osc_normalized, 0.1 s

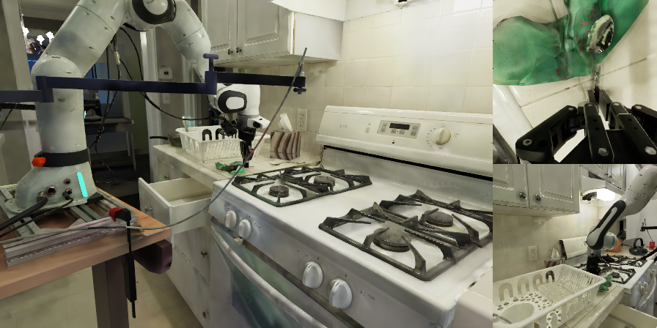R 617 -139 15, 7 11 -99, 54 83 13, 8. Camera -278 -930 323, 73 64 -25, 66 -75 1

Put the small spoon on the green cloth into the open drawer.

[-0.007, -0.008, 0.073, 0.000, 0.000, 0.000, 1.00]
